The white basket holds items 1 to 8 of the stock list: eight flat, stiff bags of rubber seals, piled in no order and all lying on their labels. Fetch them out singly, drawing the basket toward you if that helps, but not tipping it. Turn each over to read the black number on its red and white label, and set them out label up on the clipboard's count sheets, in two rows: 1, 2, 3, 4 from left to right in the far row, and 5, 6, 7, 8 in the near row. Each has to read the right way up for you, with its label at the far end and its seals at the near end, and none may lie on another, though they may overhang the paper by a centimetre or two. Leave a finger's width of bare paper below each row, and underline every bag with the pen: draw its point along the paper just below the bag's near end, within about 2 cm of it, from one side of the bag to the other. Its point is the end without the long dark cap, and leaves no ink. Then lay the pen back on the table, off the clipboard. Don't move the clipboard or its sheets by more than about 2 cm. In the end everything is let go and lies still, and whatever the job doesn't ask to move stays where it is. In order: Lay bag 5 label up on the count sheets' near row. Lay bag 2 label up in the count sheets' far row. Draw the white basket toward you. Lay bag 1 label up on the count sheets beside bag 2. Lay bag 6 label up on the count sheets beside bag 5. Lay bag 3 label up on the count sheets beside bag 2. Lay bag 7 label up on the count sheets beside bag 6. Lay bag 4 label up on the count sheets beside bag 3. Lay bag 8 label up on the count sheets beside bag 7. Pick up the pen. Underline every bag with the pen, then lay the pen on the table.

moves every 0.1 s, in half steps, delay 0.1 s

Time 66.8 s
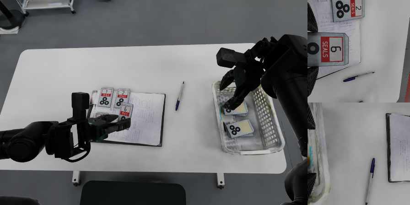C565 R553686330465593489505513599072e568603254 L463691317548572551588464467057e349626266

R540522502507494478500 L485520500490494517490
R540522502507494478500 L485516504492492517490
R558530508511494470500 L475530500486488526490
R542524504507496480500 L488520501490494519490
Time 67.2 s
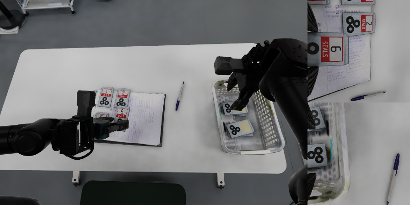C565 R564692332487599496502504600072e569603253 L458697316530584545595478478058e354626270

R527530501503498487500 L491514504493496512490
R525538502505498486500 L484518502491494515490
R524544498503496487500 L487516499493494514490
R518536497502496491500 L492512500495496512490
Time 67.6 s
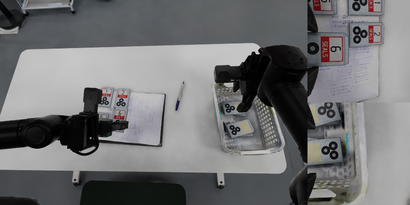C565 R570698333497600499500501600072e569604252 L455700317520589542597486483058e359626273

R513528501502498493500 L491512498494496510490
R508516500 L496506501497498505490
R502506500 L494510500496498507490
L489512499494496510490
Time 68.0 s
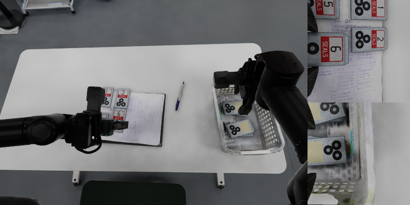C565 R572702333499600500499500600072e568605252 L454702317514591539599491485058e362626275

L491512498494496510490
L491512498494496510490
L492514500494496510490e519484518
L492514500494496510490e520482520
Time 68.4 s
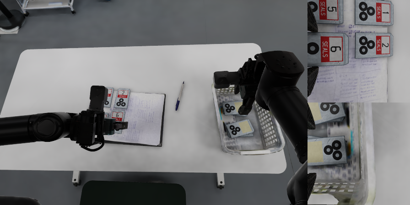C565 R572702333499600500499500600072e568605252 L452704316508593536599496489058e365626276

L492506502498498507490
L496502501
hold
hold
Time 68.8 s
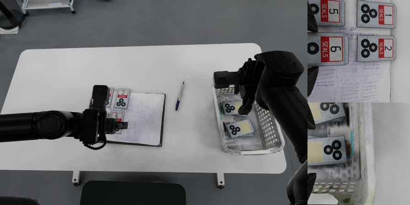C565 R572702333500600500499500600072e568606253 L451705316504594534599499490058e367624278

hold
R506520500500496500500
R512538499500494498500
R515548496498494499500 L500516500
R514548498498494500500 L500532500
R512536499 L500538498e509500504
